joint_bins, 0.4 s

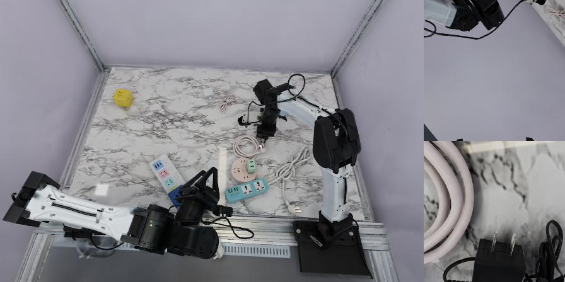R joints 26 126 98 -60 0 -57, 384 -212 40, 3 2 -100, 99 -13 3, 54. L joints -100 96 80 -26 -78 86, 93 -5 303, 94 -33 -13, 10 61 -78, 43. Camera -114 -29 872, 47 3 -88, 4 -100 -1

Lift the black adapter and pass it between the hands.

128 134 130 128 128 128 142 128 128 128 128 128 128 114
